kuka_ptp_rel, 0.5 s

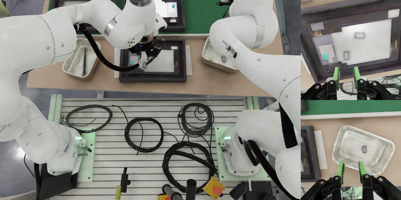R joints -7 -37 26 -153 16 128 8, 380 -285 160, 17 0 -99, 1 -100 0, 27. L joints -49 -5 0 -132 0 128 -38, 332 36 104, -1 0 -100, -19 -98 0, 27. Camera -144 10 973, 31 0 -95, 0 -100 0

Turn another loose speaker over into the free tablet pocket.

R: GRIP(26.6)
L: PTP_REL {A1 -0.30, A2 2.33, A3 0.03, A4 -2.84, A5 0.00, A6 5.16, A7 -0.27}
L: GRIP(26.4)
